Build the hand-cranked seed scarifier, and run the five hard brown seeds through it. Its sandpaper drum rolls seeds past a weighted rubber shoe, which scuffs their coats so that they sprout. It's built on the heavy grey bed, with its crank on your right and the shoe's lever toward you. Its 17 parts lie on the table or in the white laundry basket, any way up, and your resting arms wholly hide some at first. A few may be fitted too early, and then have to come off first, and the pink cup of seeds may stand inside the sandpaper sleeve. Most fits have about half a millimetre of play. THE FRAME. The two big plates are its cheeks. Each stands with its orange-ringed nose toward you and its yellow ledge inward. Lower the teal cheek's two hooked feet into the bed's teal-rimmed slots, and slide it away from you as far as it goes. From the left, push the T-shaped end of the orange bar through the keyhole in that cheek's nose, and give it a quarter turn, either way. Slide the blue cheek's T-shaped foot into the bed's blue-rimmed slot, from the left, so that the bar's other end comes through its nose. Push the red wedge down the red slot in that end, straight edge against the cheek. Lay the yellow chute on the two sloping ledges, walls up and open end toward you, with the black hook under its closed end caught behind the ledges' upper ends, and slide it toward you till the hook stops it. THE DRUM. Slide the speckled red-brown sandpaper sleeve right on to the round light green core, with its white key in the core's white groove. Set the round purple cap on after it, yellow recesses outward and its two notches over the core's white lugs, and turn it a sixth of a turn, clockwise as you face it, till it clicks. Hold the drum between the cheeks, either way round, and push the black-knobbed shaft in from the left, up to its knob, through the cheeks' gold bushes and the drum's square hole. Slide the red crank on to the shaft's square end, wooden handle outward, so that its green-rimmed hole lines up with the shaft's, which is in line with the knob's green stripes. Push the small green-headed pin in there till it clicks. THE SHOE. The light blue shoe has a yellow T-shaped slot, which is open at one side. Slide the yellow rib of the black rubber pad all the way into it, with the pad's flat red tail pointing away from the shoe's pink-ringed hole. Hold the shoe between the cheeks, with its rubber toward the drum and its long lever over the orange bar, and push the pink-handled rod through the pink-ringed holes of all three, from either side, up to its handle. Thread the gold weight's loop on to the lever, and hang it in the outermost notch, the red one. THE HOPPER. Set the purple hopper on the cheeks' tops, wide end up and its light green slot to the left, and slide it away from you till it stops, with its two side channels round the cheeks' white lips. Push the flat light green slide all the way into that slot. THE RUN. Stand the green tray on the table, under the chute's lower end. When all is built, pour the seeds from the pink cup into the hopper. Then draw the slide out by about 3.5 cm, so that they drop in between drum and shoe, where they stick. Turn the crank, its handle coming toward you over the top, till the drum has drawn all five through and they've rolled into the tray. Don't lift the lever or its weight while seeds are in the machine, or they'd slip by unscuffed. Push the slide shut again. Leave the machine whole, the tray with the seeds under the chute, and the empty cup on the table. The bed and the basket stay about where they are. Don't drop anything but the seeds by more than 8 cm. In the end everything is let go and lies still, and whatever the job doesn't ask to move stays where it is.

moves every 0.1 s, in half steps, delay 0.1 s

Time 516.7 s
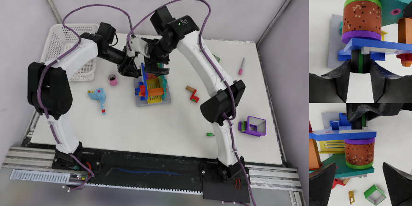C562 R500654378452587514485476596085 L485668375585553500519470406032

R551438512511514503500 L506494500504502493490
R558424508513516504500 L506494500504502493490
R579398506520522506500 L507494499504502493490
R600376502524528507500 L507494499504502493490
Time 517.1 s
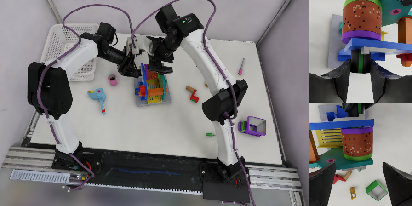C562 R506653380454587516489476597085 L485668375585553500519470406032

R583386499521524507495 L507494499504502493490
R595388491520526506495 L506494500504500493490
R601398485517528503500 L507494499504502493490
R620398480517536503493 L507494499504502493490
